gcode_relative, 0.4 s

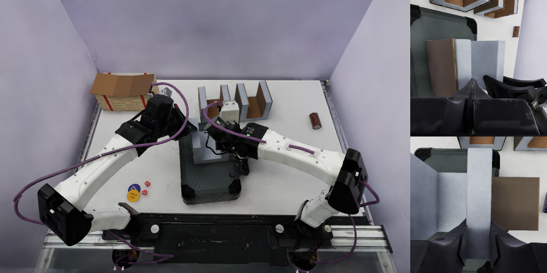R 264 -31 202, 74 9 -66, 11 -99 -1, 26. L 278 76 254, 65 -48 -59, 8 -73 68, 0. Camera -203 21 949, 54 2 -84, 0 -100 -2

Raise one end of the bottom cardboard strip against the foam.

T1 G91 G1 X-0.5 Y-0.5 Z-1.7 A-0.5 B0.2 C0.5 S14.3
T2 G91 G1 X-5.4 Y1.1 Z-26.1 A0.5 B1.1 C-0.4 S0.0
